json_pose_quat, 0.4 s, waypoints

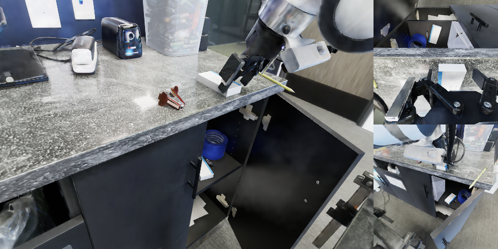R 675 -52 401, 40 3 -92, -8 100 0, 78. Camera 353 344 612, 64 -52 -56, -58 -81 9
{"arm": {"position": [0.675, -0.052, 0.401], "rotation": [0.204, -0.038, 0.978, 0.008], "gripper": 0.078}}

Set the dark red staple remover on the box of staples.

{"arm": {"position": [0.677, -0.007, 0.445], "rotation": [0.149, -0.072, 0.986, 0.006]}}
